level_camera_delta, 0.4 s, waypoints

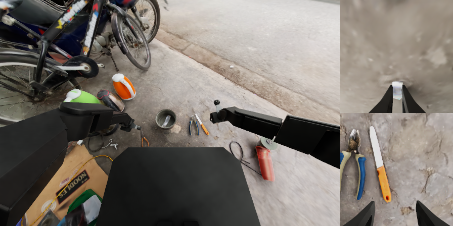R 305 602 290, -4 97 25, 98 -1 19, 49. L -334 739 278, -16 99 5, -27 1 -96, 11. Base. Camera 752, -1 87 49, 100 1 0

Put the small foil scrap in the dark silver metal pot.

R500500500500500500501 L484478472496497505496 B500500500
